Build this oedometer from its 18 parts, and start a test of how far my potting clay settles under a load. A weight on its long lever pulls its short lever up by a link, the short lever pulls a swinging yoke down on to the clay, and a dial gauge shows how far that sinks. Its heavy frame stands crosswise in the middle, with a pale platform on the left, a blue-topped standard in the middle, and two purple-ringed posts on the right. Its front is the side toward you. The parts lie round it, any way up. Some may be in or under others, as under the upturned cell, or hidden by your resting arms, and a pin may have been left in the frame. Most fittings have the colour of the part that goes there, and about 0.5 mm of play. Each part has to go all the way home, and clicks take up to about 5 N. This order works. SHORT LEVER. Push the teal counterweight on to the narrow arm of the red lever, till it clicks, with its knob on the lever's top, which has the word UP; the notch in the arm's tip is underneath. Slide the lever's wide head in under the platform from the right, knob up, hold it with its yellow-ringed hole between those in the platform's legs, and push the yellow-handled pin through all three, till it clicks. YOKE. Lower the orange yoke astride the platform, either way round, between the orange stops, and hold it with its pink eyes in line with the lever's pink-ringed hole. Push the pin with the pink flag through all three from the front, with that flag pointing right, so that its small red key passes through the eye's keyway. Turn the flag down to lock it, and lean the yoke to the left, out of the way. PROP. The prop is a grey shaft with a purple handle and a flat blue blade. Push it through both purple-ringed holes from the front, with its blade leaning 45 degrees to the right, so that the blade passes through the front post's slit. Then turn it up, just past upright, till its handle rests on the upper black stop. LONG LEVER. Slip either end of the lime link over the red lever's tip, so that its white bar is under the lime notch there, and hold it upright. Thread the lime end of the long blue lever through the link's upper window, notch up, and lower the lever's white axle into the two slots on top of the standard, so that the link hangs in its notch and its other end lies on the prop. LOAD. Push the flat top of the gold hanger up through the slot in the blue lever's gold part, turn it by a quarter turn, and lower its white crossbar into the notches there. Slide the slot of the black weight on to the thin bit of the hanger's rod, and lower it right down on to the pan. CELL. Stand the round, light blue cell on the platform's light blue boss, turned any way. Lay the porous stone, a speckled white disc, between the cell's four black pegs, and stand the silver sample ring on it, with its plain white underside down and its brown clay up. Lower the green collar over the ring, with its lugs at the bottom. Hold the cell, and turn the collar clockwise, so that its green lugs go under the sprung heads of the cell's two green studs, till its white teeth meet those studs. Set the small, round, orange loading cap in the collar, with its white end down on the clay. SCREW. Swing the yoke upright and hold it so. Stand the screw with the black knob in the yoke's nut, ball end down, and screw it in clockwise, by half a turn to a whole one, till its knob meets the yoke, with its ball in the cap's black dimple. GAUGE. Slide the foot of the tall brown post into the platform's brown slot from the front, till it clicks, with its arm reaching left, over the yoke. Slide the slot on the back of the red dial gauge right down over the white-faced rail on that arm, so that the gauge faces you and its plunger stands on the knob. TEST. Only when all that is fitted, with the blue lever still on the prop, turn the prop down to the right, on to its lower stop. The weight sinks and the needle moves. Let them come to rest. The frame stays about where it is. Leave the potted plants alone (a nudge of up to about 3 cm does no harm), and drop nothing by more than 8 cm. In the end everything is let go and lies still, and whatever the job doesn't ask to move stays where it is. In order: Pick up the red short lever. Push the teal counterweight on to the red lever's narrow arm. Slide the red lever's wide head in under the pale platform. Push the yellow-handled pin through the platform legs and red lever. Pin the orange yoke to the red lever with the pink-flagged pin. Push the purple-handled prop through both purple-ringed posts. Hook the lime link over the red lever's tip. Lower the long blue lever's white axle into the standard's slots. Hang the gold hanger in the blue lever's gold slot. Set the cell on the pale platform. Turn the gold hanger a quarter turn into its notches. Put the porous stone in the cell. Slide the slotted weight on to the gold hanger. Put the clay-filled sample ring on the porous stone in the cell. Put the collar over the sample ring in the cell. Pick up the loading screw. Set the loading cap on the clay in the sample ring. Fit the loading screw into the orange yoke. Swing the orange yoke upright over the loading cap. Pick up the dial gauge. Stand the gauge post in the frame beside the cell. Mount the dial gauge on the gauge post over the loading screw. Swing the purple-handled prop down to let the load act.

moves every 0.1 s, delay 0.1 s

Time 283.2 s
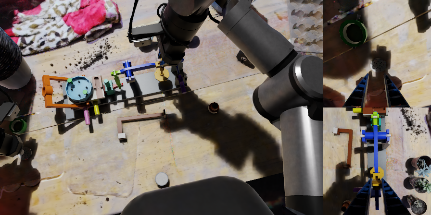C572 R499675340472596494479500598019e557614293 L391701280500600500599500483030e385605223

L500483503
L501494502
hold
hold
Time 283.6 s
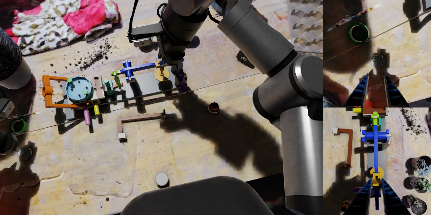C572 R499675340472596494479500598019e557614293 L391695280500600501599500483030e385603221

hold
hold
L501510500501500500526
L503521500500500500526
L502517497499500500515
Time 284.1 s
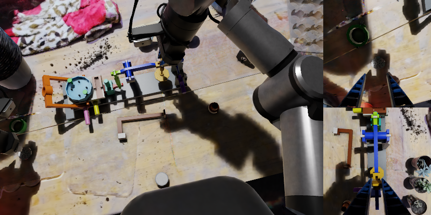C572 R499675340472596494479500598019e557614293 L391698281500600502599500483048e385603222

L502515498
L500517499
L502518497
L500515498
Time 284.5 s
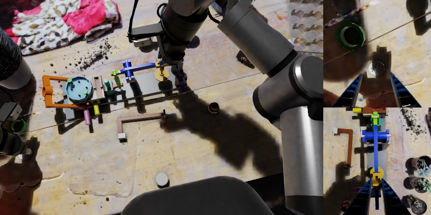C572 R499675340472596494479500598020e557614293 L392704280500600502599500483056e385606223

L500512499
L499510498
L500509499
L499509499
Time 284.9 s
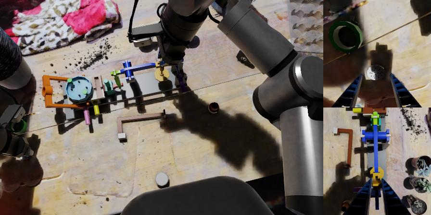C572 R499675340472596494479500598020e557614293 L392708280500600502599500483056e385608224

L500507499
L499506499
L500506499
L500506499
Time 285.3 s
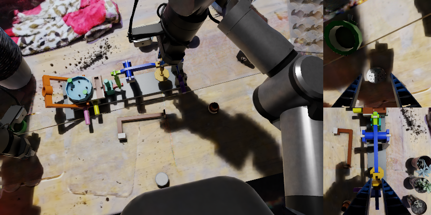C572 R499675340472596494479500598020e557614293 L392710280500600502599500483056e385609224

L499504499499500500460
L499502499499500500460
L500502498499500500460
L501502499499500500462
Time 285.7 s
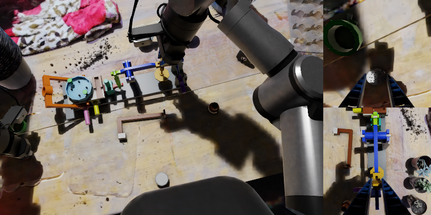C572 R499675340472596494479500598020e557614293 L392711280500600501599500483039e385609225

L501502499499500500462
L500501499500500500462
hold
hold
